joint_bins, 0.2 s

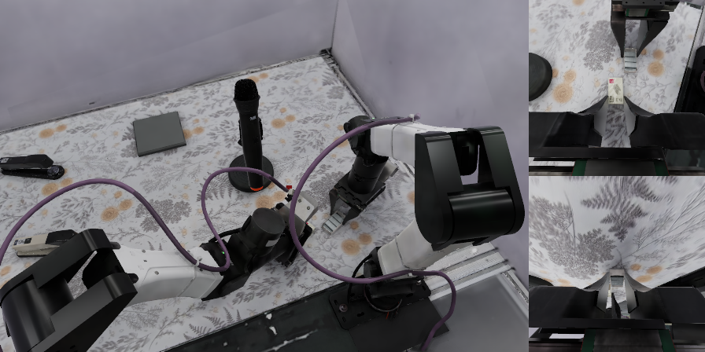R joints -13 83 42 -49 -2 53, 191 -314 16, 0 4 -100, -91 -41 -1, 28. L joints -73 117 61 27 -6 -4, 172 -193 28, 36 -80 -48, -91 -41 0, 32. Camera -124 -19 729, 55 -19 -82, -34 -94 -1

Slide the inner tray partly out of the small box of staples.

128 128 128 128 128 128 69 128 128 128 128 128 128 78
